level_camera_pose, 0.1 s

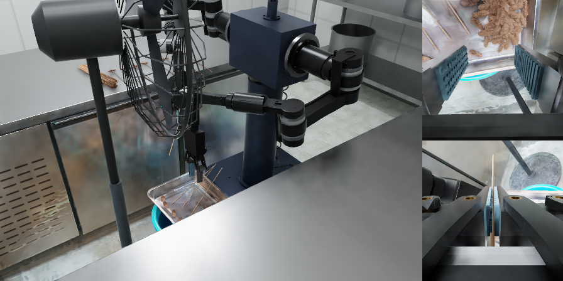R -124 781 1276, 5 61 -79, -66 61 43, 1. L -61 965 1154, 2 98 -18, 53 -17 -83, 50. Camera 1522, 0 56 83, 100 0 0
R469695569505561421434561543001 L485741539502598482553483417050

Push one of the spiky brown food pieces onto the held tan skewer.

R469695569505561421434561543000 L484744538501598481549483415052
